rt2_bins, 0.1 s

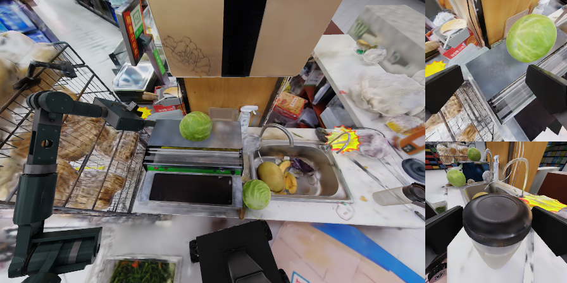R 237 -769 158, 70 65 -30, 68 -73 0, 80. L 760 284 360, 39 -48 -79, -78 -63 0, 79. Base. Camera 325 89 806, 50 -10 -86, -23 -97 -3

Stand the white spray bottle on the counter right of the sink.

0 128 128 130 129 129 128 0 128 128 128 128 128 128 0 128 128 128
